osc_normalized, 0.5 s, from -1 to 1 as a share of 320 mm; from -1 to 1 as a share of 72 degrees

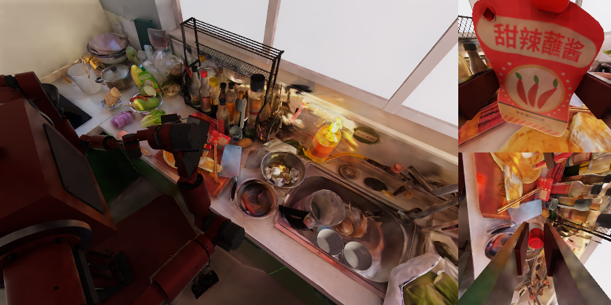R 449 -49 299, 52 23 -82, 69 45 57, 16. L 503 143 186, 92 -38 -4, -39 -92 -6, 83. Camera 252 -449 910, 33 45 -83, 80 -60 0

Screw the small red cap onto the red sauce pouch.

[0.035, 0.234, 0.014, -0.206, 0.074, 0.301, 1.00, -0.029, -0.254, -0.012, 0.023, -0.093, -0.175, 0.06]
